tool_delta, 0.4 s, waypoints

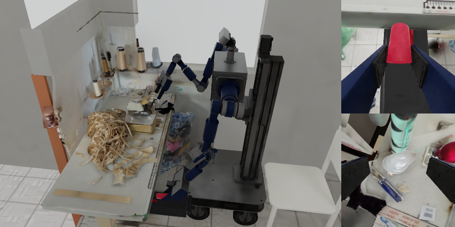R -96 1156 1942, -44 89 -11, -23 1 97, 85. L -26 1223 1032, -59 81 8, 13 0 99, 32. Camera 1232, 0 56 83, 100 0 0

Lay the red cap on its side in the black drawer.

R498500522502500495501 L480501546500500500468
